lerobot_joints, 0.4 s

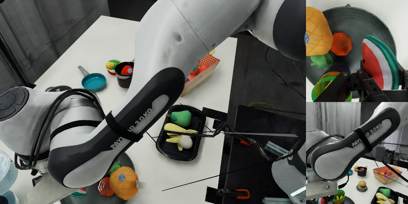R joints 4 38 25 -94 -20 127 75, 616 289 135, -2 -1 -100, 63 78 -2, 47. Camera 327 428 736, 23 -62 -75, -94 -35 0
{"j1.pos": 4.2, "j2.pos": 37.8, "j3.pos": 25.0, "j4.pos": -94.1, "j5.pos": -19.7, "j6.pos": 127.2, "j7.pos": 75.1, "grip.pos": 53}

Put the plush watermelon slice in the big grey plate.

{"j1.pos": 6.5, "j2.pos": 44.8, "j3.pos": 21.6, "j4.pos": -93.2, "j5.pos": -22.3, "j6.pos": 134.6, "j7.pos": 77.3, "grip.pos": 8}
